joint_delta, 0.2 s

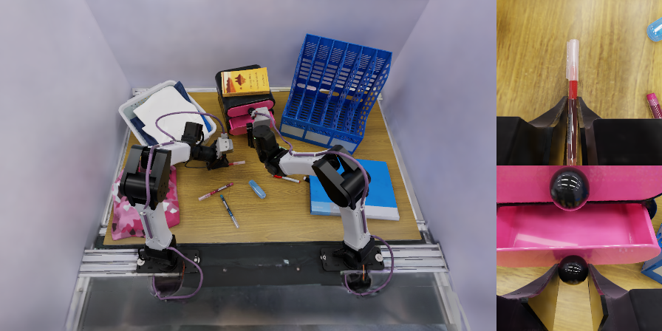R joints 41 119 69 33 28 7, 465 9 94, 94 20 -27, 22 -98 2, 30. L joints -11 110 59 -10 50 56, 365 119 21, 15 -81 -56, -99 -16 -3, 9. Camera -164 42 953, 48 -1 -87, -1 -100 0

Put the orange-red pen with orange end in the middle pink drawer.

R549398354532552527470 L508424470406548503491
